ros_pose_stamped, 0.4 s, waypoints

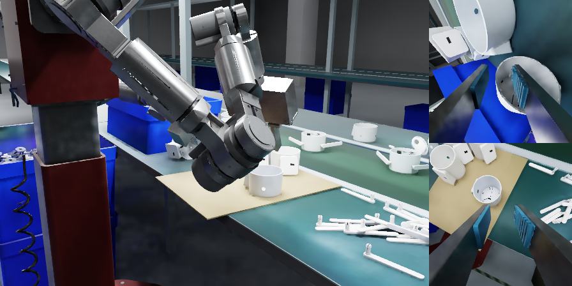R 379 -259 164, 44 24 -87, 42 -91 -4, 32. L 449 189 74, 55 55 -63, -67 -16 -73, 32. Camera -183 -924 389, 51 82 -25, 85 -53 0
right_pose: {position: {x: 0.3789, y: -0.2587, z: 0.1643}, orientation: {x: -0.945, y: -0.202, z: -0.249, w: 0.072}}
right_gripper: {position: 0.0321}
left_pose: {position: {x: 0.4494, y: 0.1893, z: 0.0738}, orientation: {x: -0.756, y: 0.493, z: -0.090, w: 0.421}}
left_gripper: {position: 0.0318}

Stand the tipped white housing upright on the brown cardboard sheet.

right_pose: {position: {x: 0.3789, y: -0.2585, z: 0.1643}, orientation: {x: -0.945, y: -0.201, z: -0.249, w: 0.072}}
right_gripper: {position: 0.0316}
left_pose: {position: {x: 0.4564, y: 0.2044, z: 0.0639}, orientation: {x: -0.752, y: 0.483, z: -0.075, w: 0.441}}
left_gripper: {position: 0.0315}
